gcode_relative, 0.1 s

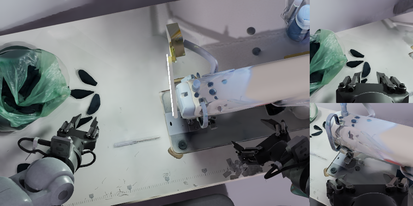R 343 -250 143, 61 25 -75, 40 -91 3, 89. L 476 119 87, 66 -29 -70, -41 -91 -1, 39. Camera 92 32 1321, 30 -7 -95, -22 -98 0

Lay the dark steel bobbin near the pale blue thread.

T1 G91 G1 X-5.9 Y12.4 Z-12.5 A-0.5 B1.4 C0.7 S89.4
T2 G91 G1 X0.0 Y0.0 Z0.0 A0.0 B0.0 C0.0 S40.4
